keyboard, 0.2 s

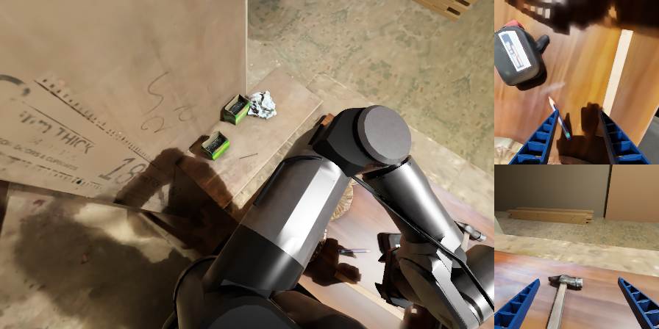R 667 558 -105, 40 30 87, 91 0 -42, 101. L 348 617 -105, 14 98 -9, -35 -4 -94, 53. Camera 726, 0 96 29, 100 0 0

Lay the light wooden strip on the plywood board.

L> a18 f6 s13 e4 j1 x7
